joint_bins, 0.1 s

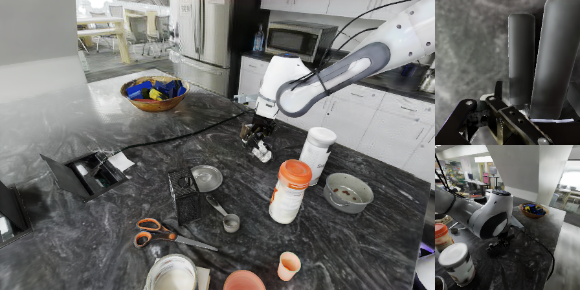R joints -35 24 28 -112 -11 142 -156, 649 -83 16, 16 5 -99, -46 -88 -12, 75. Camera 401 573 501, 43 -69 -59, -83 -55 4

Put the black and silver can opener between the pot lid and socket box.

128 128 128 128 128 128 128 211
